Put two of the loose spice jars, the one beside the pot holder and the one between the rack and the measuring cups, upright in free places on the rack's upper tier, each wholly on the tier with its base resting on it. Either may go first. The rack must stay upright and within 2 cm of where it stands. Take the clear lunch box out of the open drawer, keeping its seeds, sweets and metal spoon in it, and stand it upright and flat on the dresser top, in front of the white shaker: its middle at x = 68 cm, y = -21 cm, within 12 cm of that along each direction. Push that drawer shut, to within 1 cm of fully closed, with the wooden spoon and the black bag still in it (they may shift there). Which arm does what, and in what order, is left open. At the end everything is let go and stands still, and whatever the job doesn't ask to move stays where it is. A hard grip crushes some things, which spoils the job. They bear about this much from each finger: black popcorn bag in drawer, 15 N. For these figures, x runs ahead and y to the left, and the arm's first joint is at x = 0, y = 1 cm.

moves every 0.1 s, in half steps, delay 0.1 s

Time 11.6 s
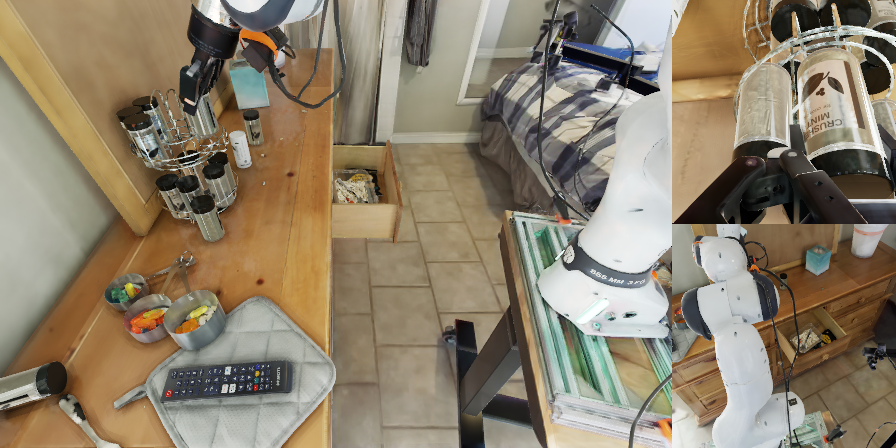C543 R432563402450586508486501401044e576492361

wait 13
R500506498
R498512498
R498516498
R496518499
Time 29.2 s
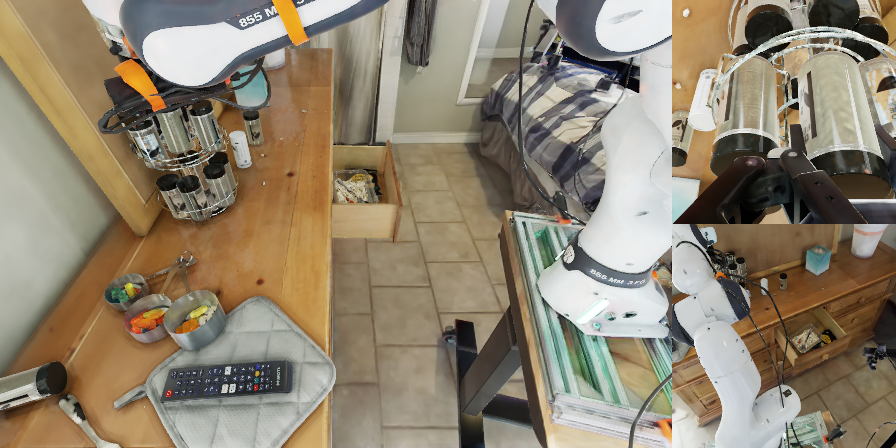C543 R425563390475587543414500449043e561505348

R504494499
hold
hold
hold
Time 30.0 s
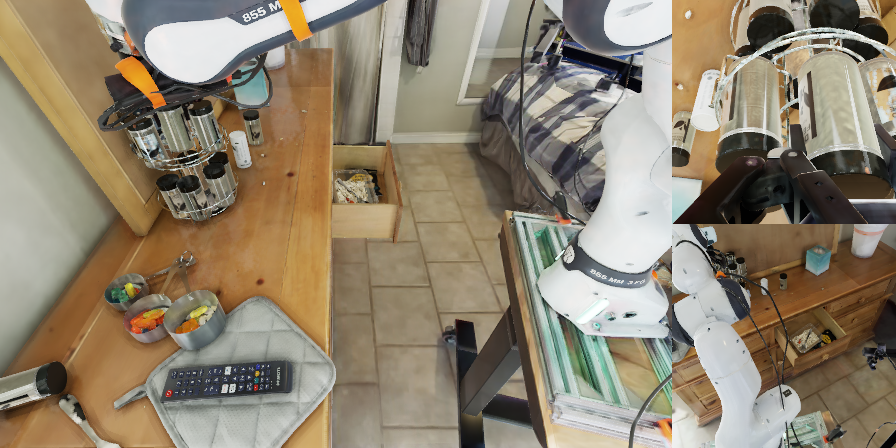C543 R426562390475587543414500450043e562504348

hold
R500506502
R502512500
R502518500
R500520500
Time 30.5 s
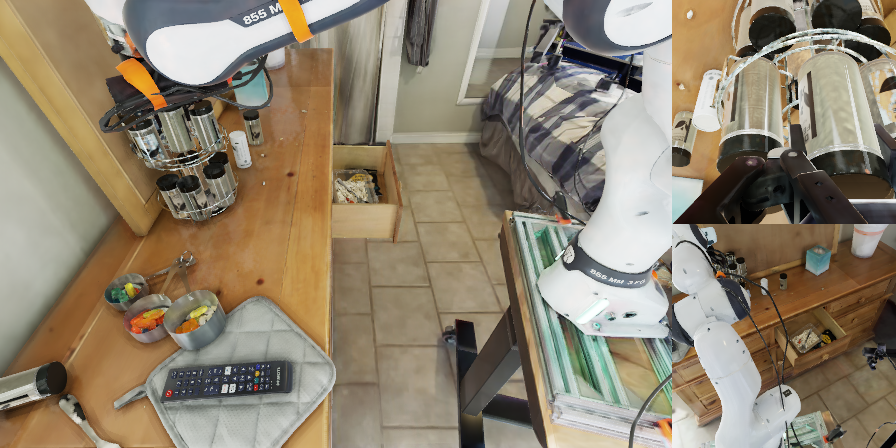C543 R426563390475587543413501450043e562504348

R498520500
R498516500
R496516501
R496516501
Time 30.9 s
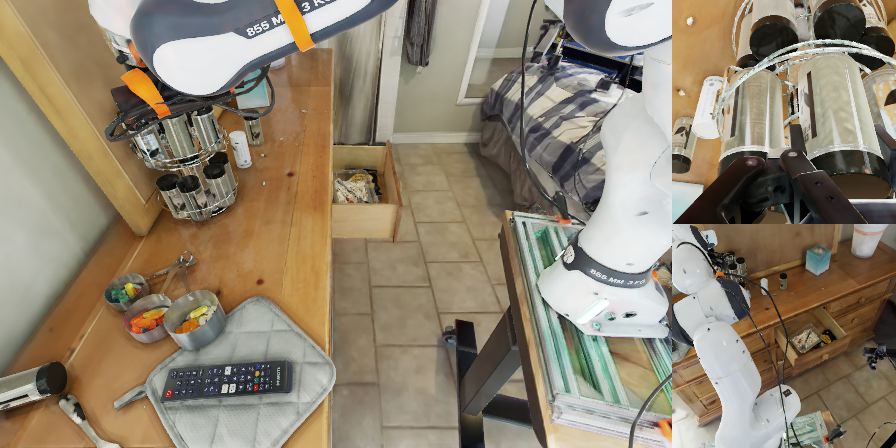C543 R426566390476587543413501450043e562504348

R496518503
R496516503
R496516503
R494518501
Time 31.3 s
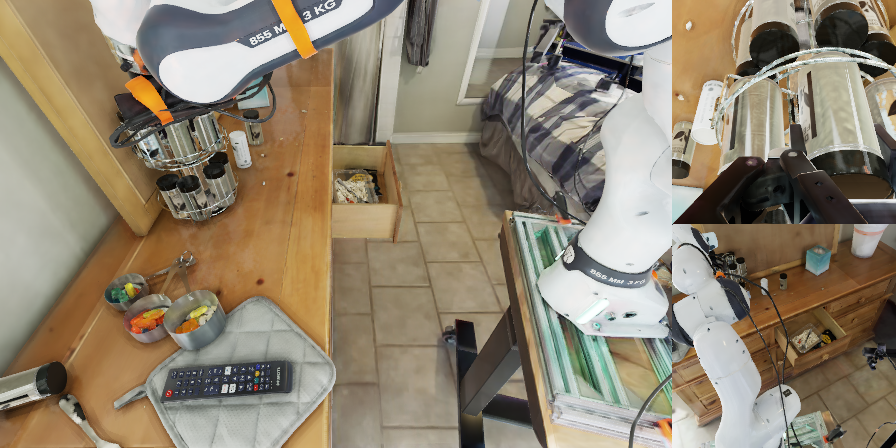C543 R427569390476587543413501450043e562504347

R494518501
R494516501
R494510503
R492506503
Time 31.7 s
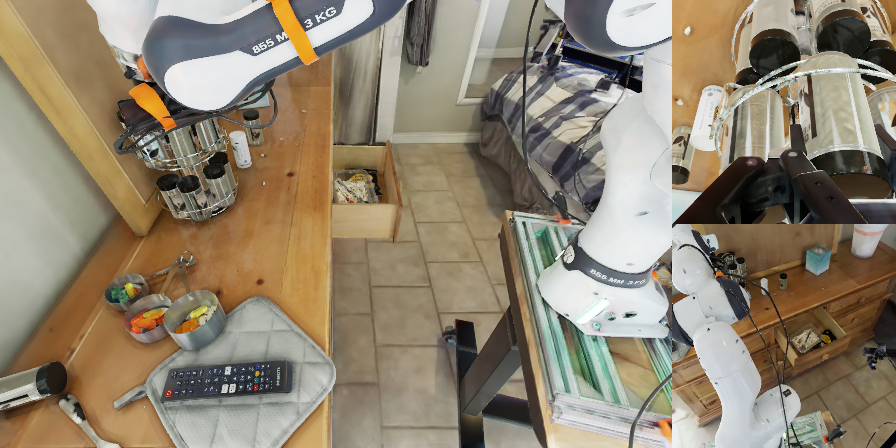C543 R427570389476587543413501450043e562504347

R492504503
R492504503
R492504503
R492504503
R494504503
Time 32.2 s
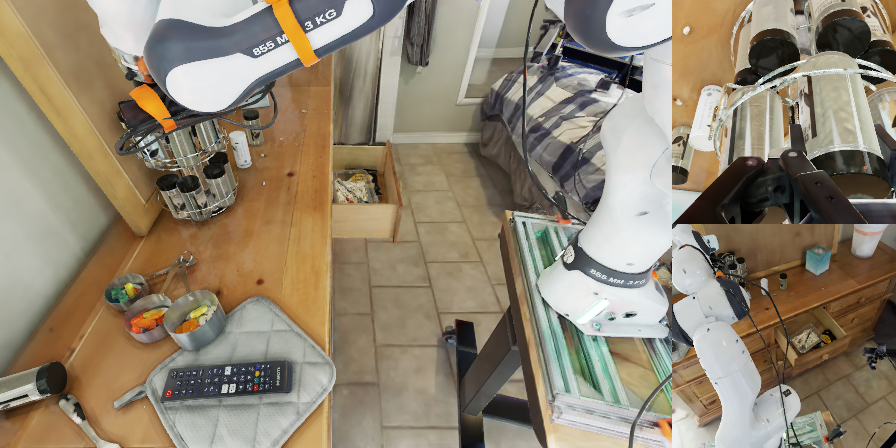C543 R427571390475587543414500450043e562504347

R496504501
R496504501
R496504501
R496504501
R498504500
R498504500
R498504500
R498502500
R498502500
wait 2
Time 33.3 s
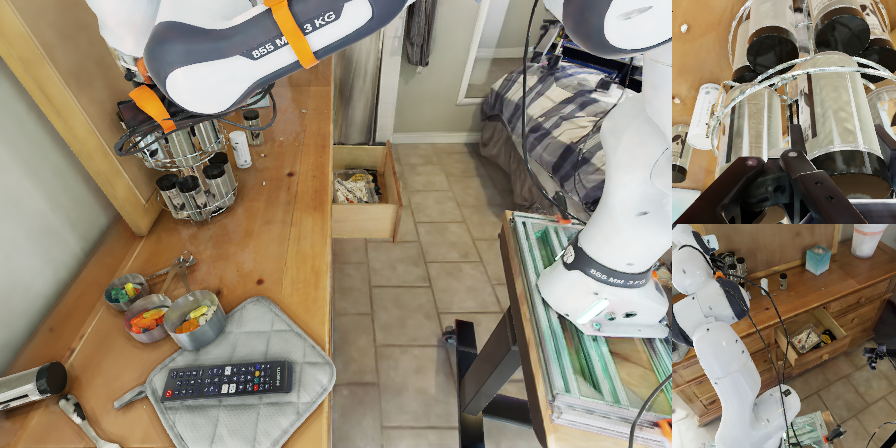C543 R426571390475586544414500450043e562504347

R500500500
hold
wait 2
R502500500500500500514
R502500500500500500512
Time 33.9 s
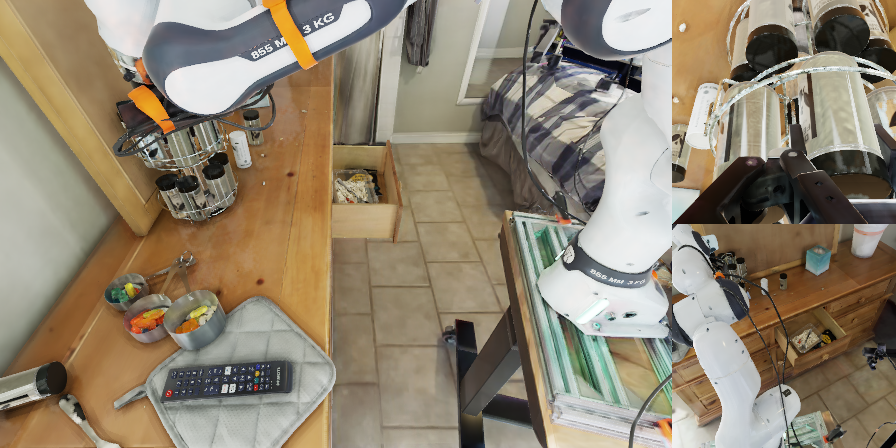C543 R426571390475586544414500450043e561505347

R502500500500500500512
R502496500500500500506
R506470489
R511448478
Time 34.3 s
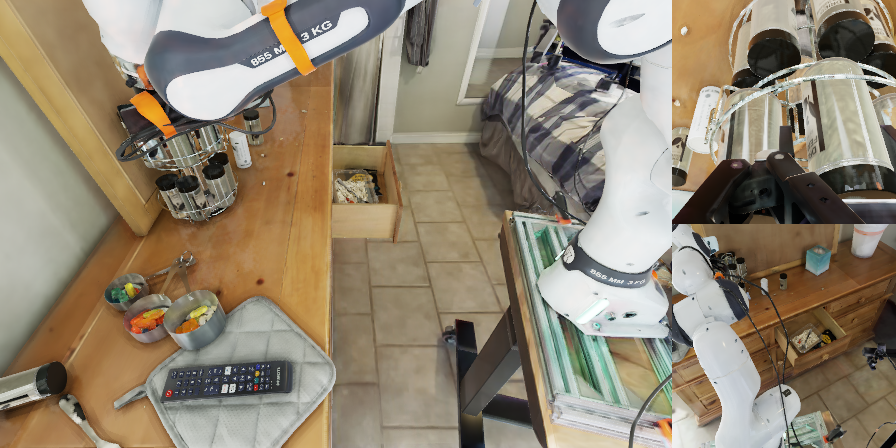C543 R426572390476586544413501450056e561505347

R525418464
R539394451
R561396466499496496500
R576406484499492494500
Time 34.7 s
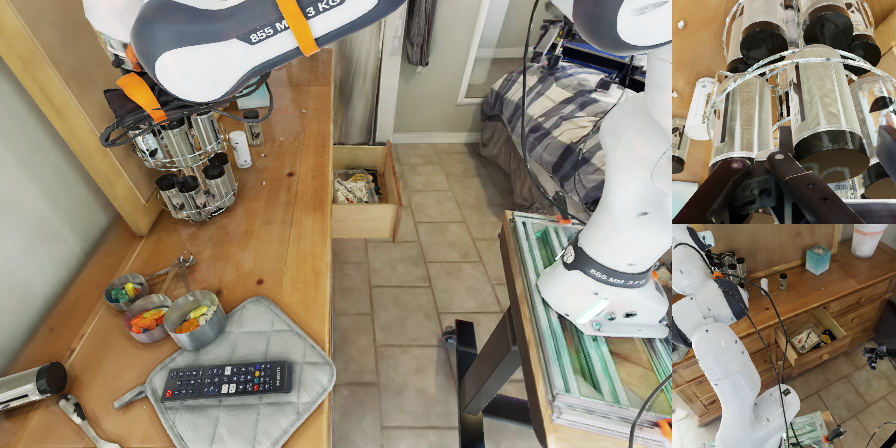C543 R427561385473586544414499449056e565502346

R604444530500482490500
R628480567499472484500
R650510600499464482500
R660528616497460484500
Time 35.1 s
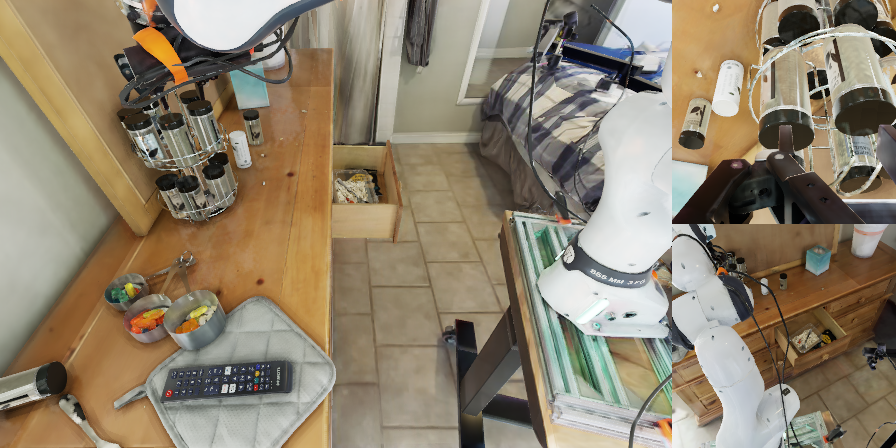C543 R438554393474587543418504443056e575493349

R665538621496458486500
R667544619496458488500
R662548612496454486500
R657550607494450487500
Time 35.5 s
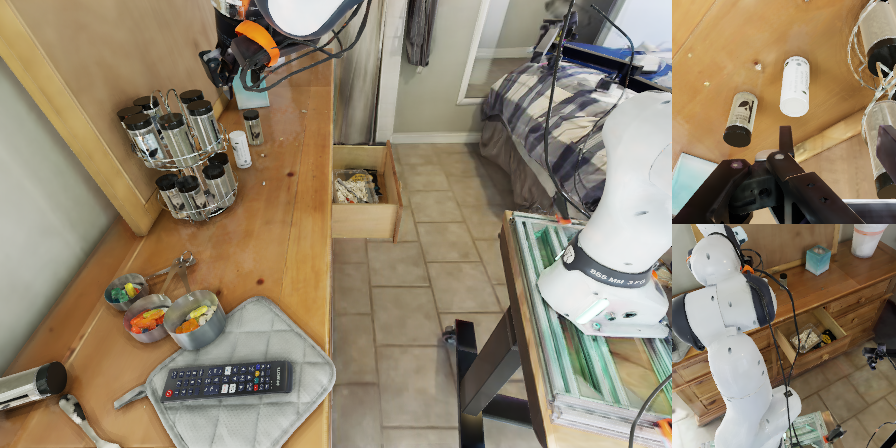C543 R459561417474588539429510430056e588485356

R648552604494448487500
R640550603492450489500
R633550606494452491500
R627550607494454491500
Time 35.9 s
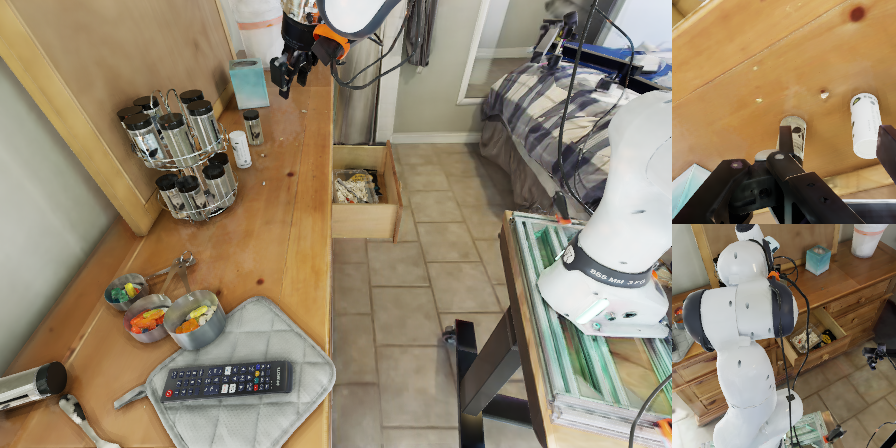C543 R477569436475591533445514418056e596482361

R619558609496452490500
R613564610496452490500
R601582609496450490500
R589598611498448490500
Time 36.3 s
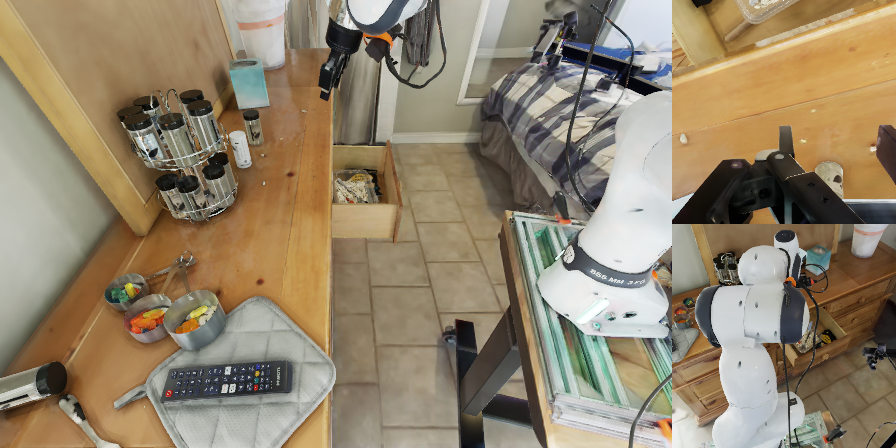C543 R499580457475594524467515407056e597483367

R572620608500452490500
R560634606503456491500
R538650597503464491500
R520660590503468493500
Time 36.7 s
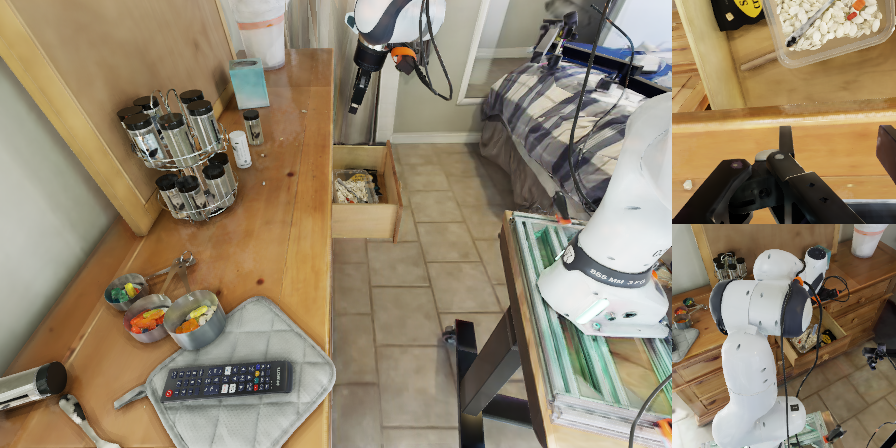C543 R512596472477596518485515402056e591487373

R502668579503470495500
R491674570501472496500
R481662558502474498500
R473650549502478500500
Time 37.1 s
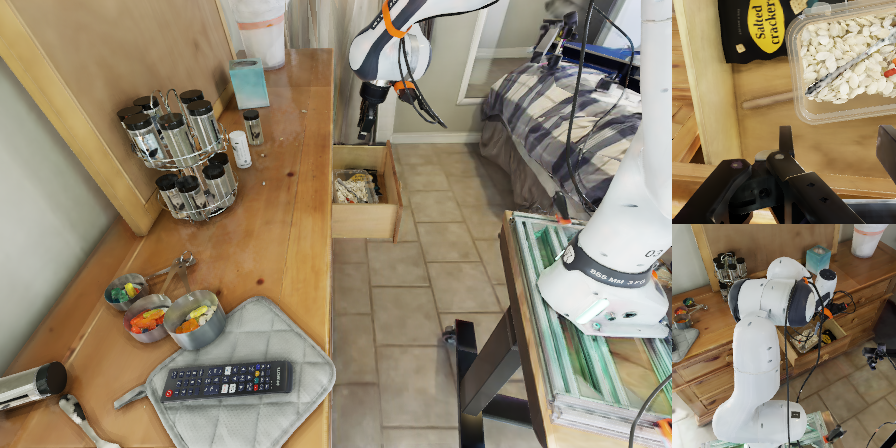C543 R517623482480597515499515401056e580499385

R468622540502480502500
R467600532501484504500
R468568525501486504500
R471546521501490506500
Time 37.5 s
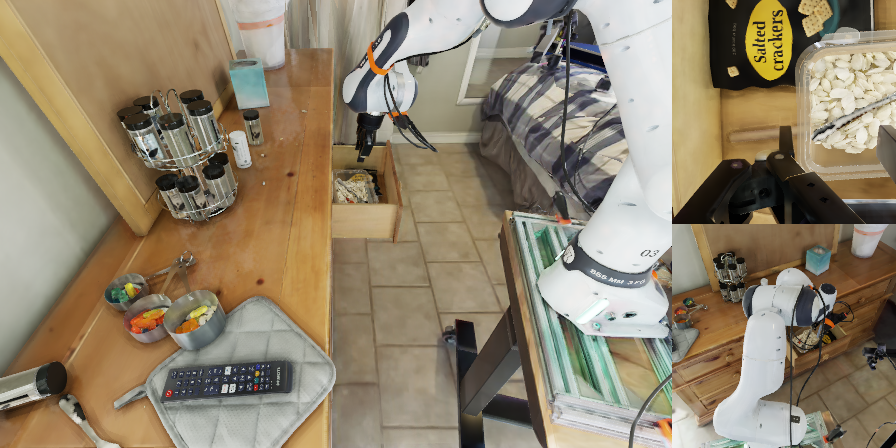C543 R516645487482598513508514401056e572512395

R474518516501492508500
R475502510501494508500
R479492507501496508500
R480488503501496508500
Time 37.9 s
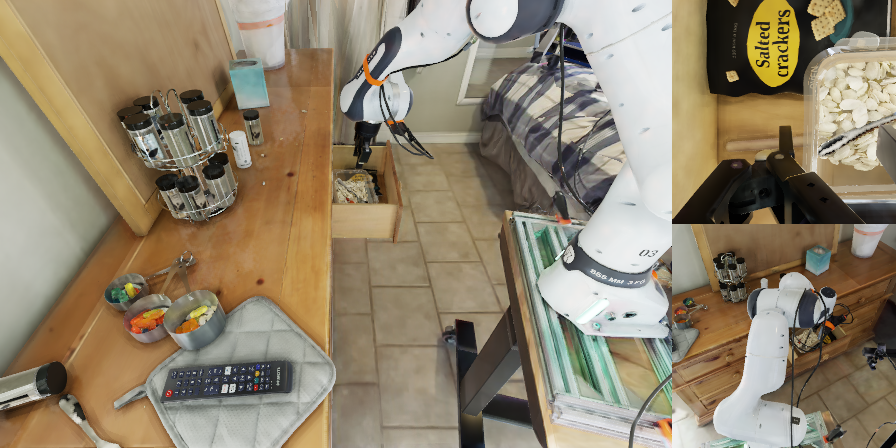C543 R515649489482597513510515402056e571517398

R482488501501496508500
R484490501501496506500
R488490500
R494492499
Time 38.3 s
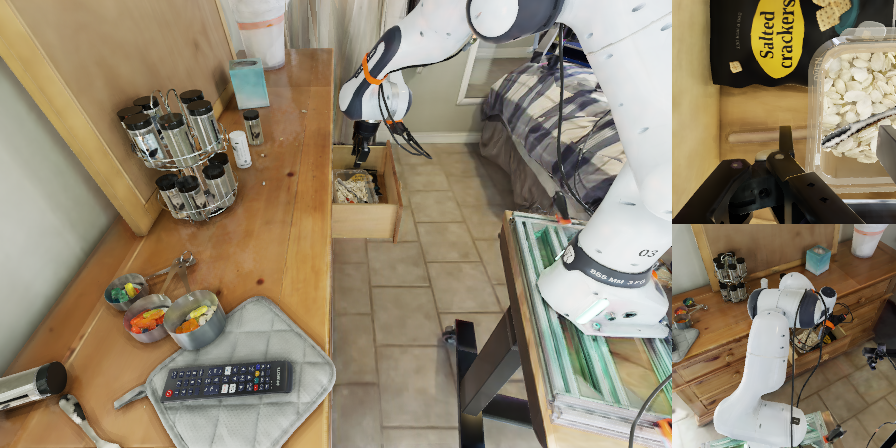C543 R513649489480597513511516402056e571517398

R498494498
R500496498
R502496498
R502496498
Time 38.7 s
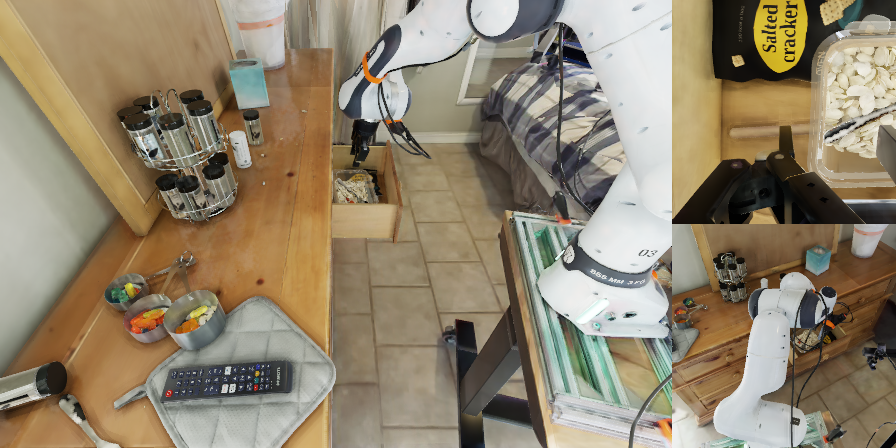C543 R513648489479597513511516402056e571517398

R502496498
R501496496
R501498496
R501498496
R503500495
R503500495
R503500495
R503500495
R503500495
R504500497
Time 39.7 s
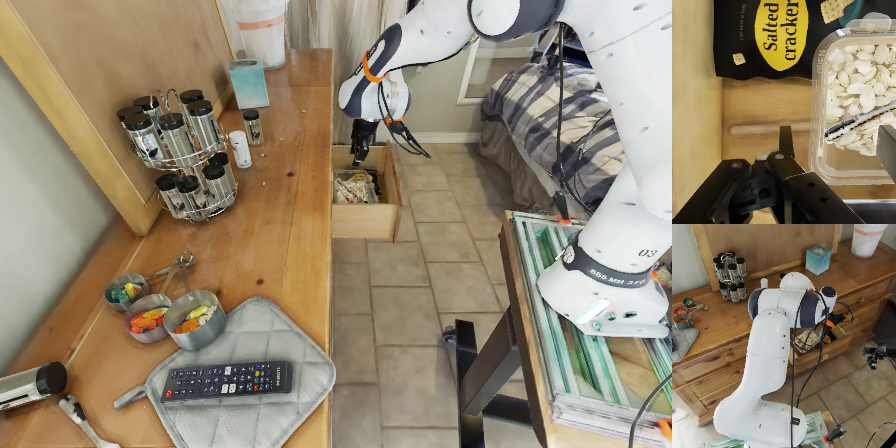C543 R513648489479597513511516402056e571516398

hold
hold
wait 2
R494516503500500500495
R489532506500500500495
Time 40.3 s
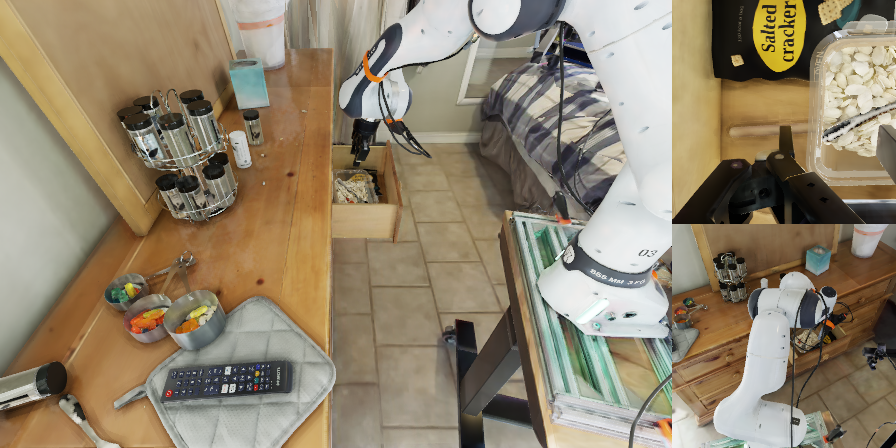C543 R513648489479597513511516402054e571517398

R482556511
R475578520
R471588531
R468588538
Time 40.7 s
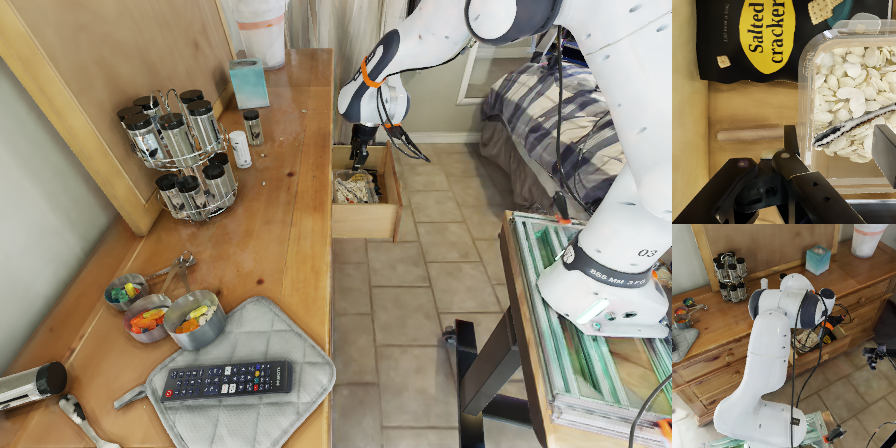C543 R512653487479597511512514402050e570519399

R470576539
R471562537
R475542532
R478528530
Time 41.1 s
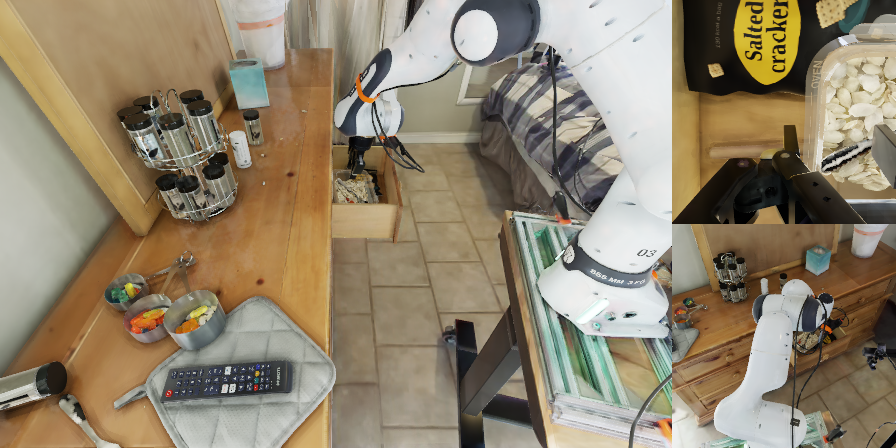C543 R510662489480597511512514402050e568526402

R482518525
R483516523
R485516521
R487516518
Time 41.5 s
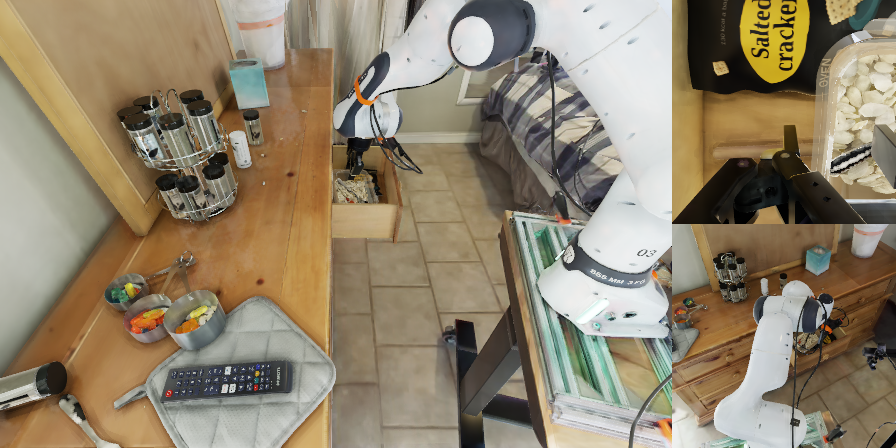C543 R509662490479597512513515402050e568529403

R490516516
R494514511
R495508507
R496502503
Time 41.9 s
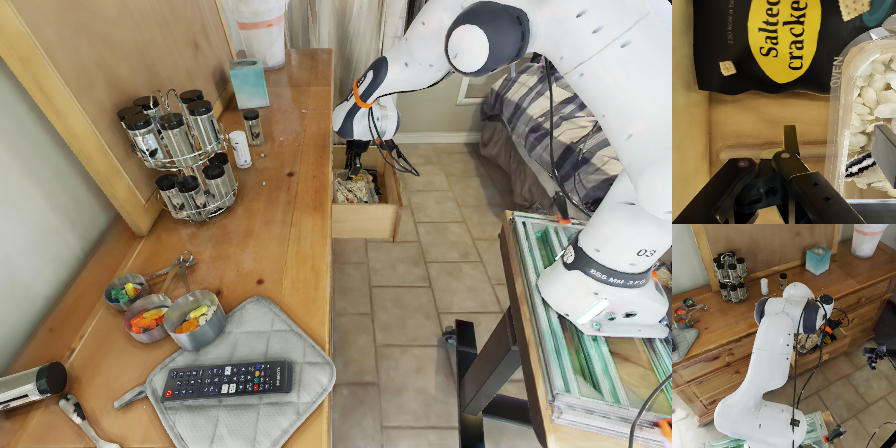C543 R508665492479597513511515402050e567531404

hold
R500494498
R502494498
R504496497
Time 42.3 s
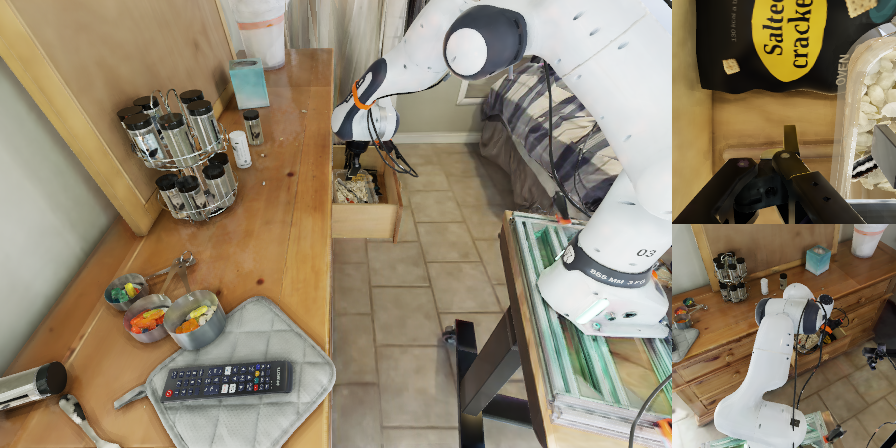C543 R507665493479597513511516402050e567532404

R503496495
R503496495
R503496495
R503496495
R503496495
R503496495
R503496495
R503498495
R503498495
R503498495
R504500497
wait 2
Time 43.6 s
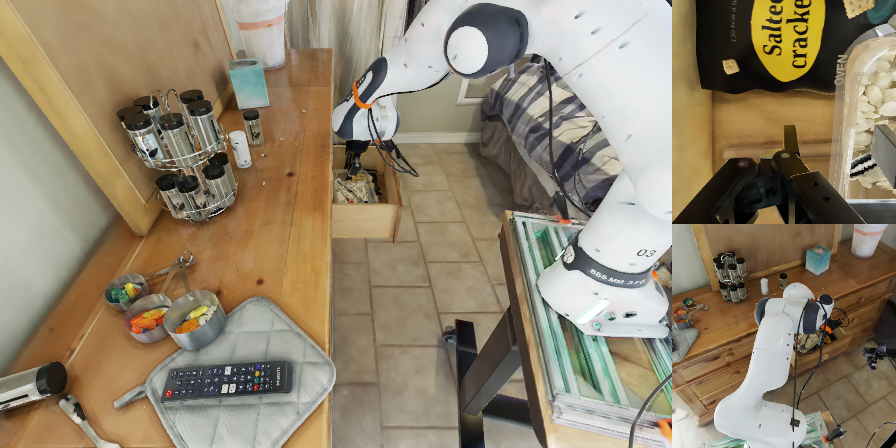C543 R508664492479597513510516402050e567531404

hold
hold
hold
R500500500500498500460
R500500500500498500460
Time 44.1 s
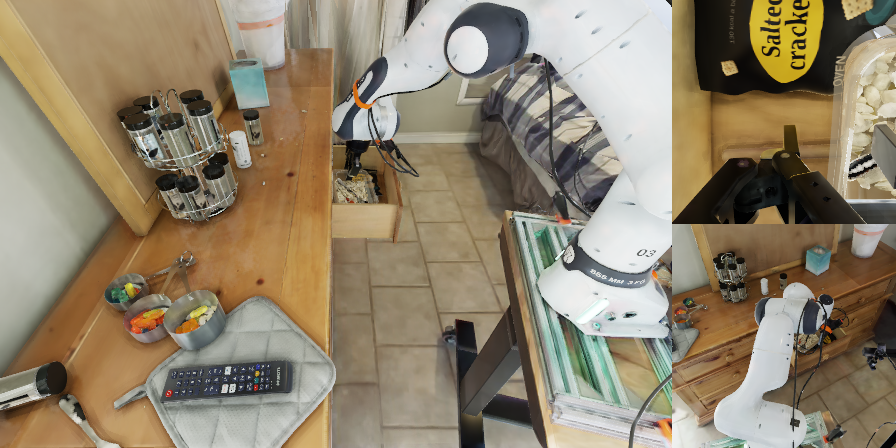C543 R508665492479597513510516402048e567531404

R500500500500498500460
R500500500500498500463
R500500500500498500472
R500500500500498500482
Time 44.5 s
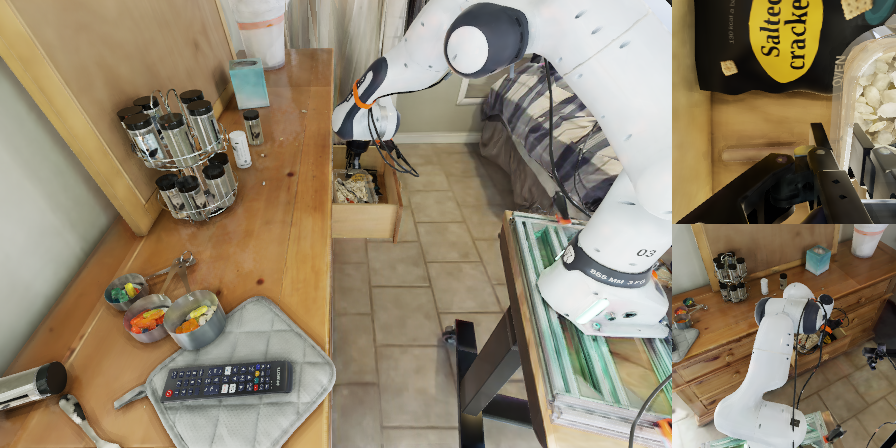C543 R508664492479597513511516402013e567531404

R500500500500498500487
R500502500500498500488
R502502500500500500488
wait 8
R502500500
R500500500
R502486500493500495490
R502474500487500492490
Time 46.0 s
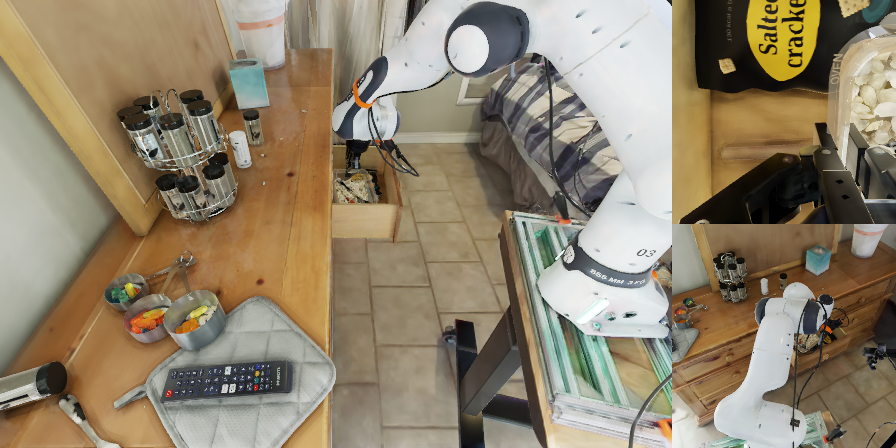C543 R508664492479597513511515402013e567531404

R502450500475500484490
R500428502468502477490
R507408507470506476490
R513396508476510479490
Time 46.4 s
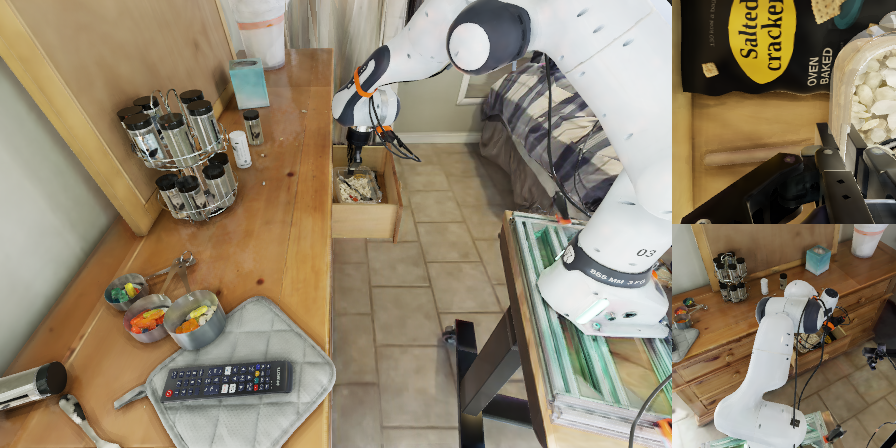C543 R510658490486599497513499401011e569528404

R533382503485514484490
R550372496490518487490
R550356482494518489490
R545344464496516490490
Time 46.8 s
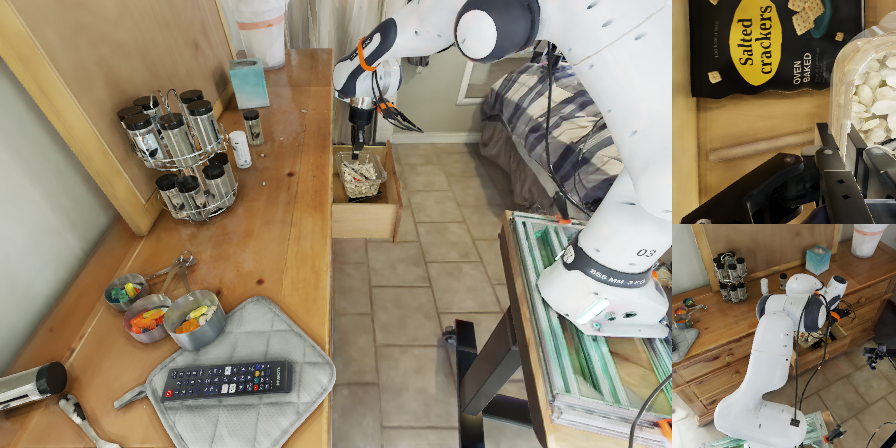C543 R514645491489599491509492401011e571523403

R528334449499514492490
R516330437499512494490
R505332430499512494490
R503334431499512494490
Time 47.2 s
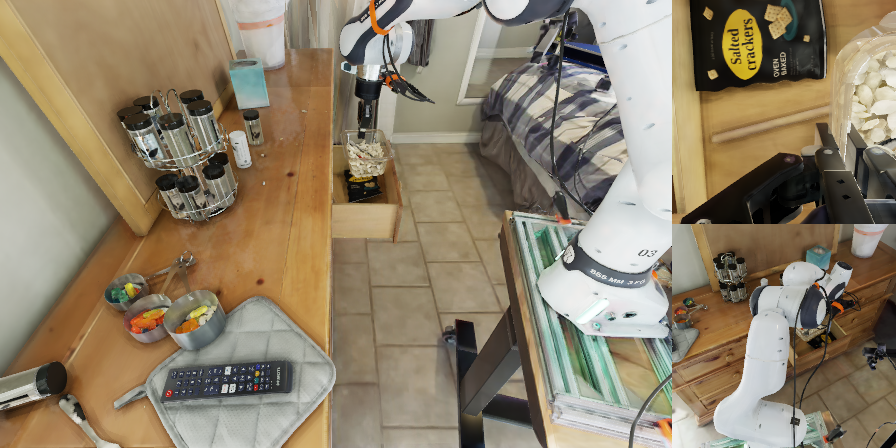C543 R518623487490599490504491401011e577509397

R481356432501510494490
R459376436501510494490
R421418440501510494490
R394452446503508493490
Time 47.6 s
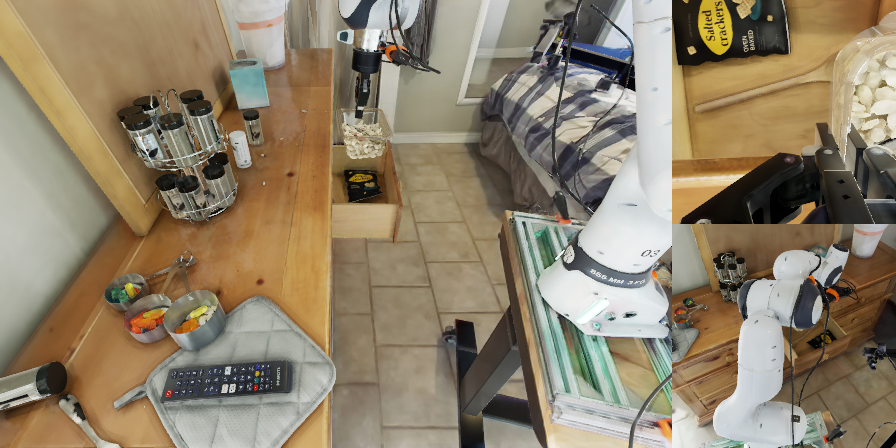C543 R512601476489599489502490401011e581499388

R371482456503508491490
R357498464503506491490
R351506477505506491490
R350512486505506491490
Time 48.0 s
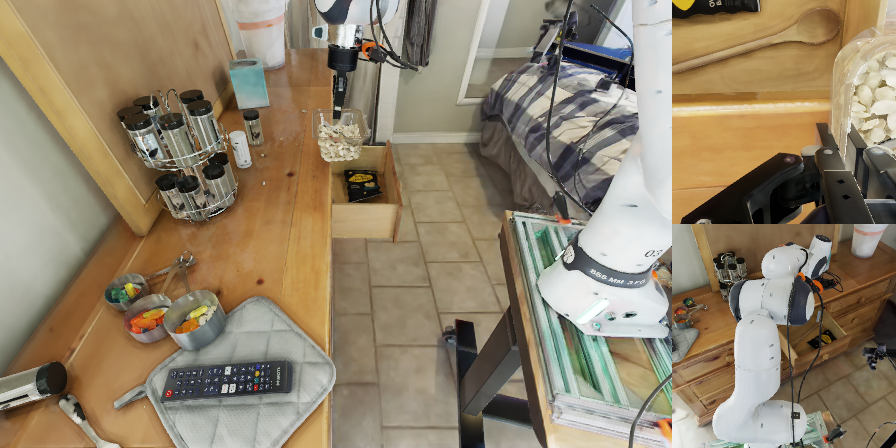C543 R494600466489599489502489401011e576501385

R363512492505508493490
R376508496505508493490
R403512501505508493490
R422516504503506495490
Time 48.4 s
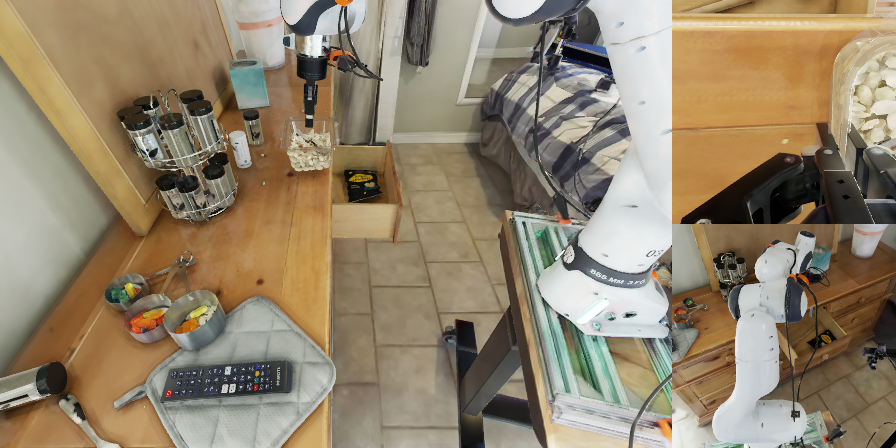C543 R477603462490599489501489401011e568510387

R447520509503506495490
R463524510503506495490
R475522510503508495490
R479516509504508497490
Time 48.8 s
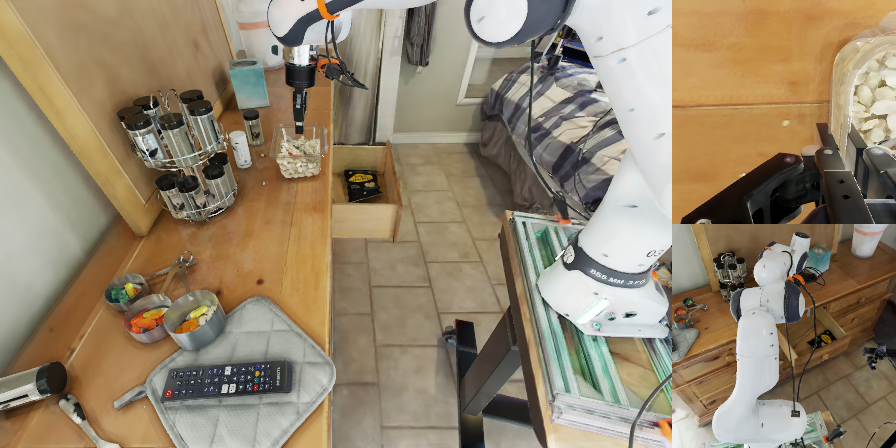C543 R473607462491599489502490401011e565515388

R479510507504508497490
R481510507504506497490
R481510507504506497490
R481510507504506497490
R481510507504506497490
R481510507504506497490
R481510507502506498490
